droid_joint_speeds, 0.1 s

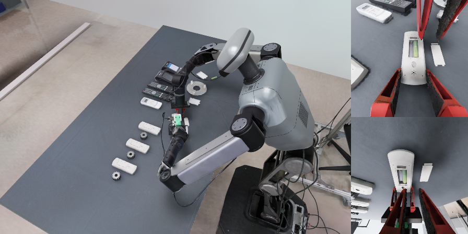R joints 21 158 -77 -11 -74 141, 376 -36 65, -15 24 -96, -85 -52 0, 21. L joints 0 145 -62 69 43 -36, 370 22 15, 36 -64 -68, -88 -48 -1, 49. Camera 25 835 1167, 26 -59 -76, -91 -40 0

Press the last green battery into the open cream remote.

[0.06, -0.53, 0.22, 0.22, -0.18, -1.36, 0.78, 0.00, 0.00, 0.00, 0.00, 0.00, 0.00, 0.95]
